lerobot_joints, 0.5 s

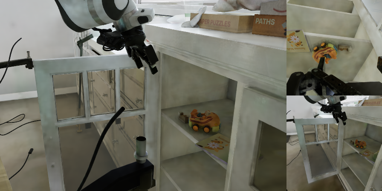R joints -6 10 11 -134 -29 168 35, 607 73 248, 41 -2 -91, 6 100 0, 88. Camera 78 -636 470, 55 76 -33, 81 -58 0
{"j1.pos": -6.1, "j2.pos": 10.0, "j3.pos": 10.8, "j4.pos": -133.9, "j5.pos": -29.0, "j6.pos": 167.8, "j7.pos": 35.4, "grip.pos": 100}

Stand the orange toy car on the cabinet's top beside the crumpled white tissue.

{"j1.pos": -4.7, "j2.pos": 12.5, "j3.pos": 8.5, "j4.pos": -132.2, "j5.pos": -32.8, "j6.pos": 170.2, "j7.pos": 38.4, "grip.pos": 100}
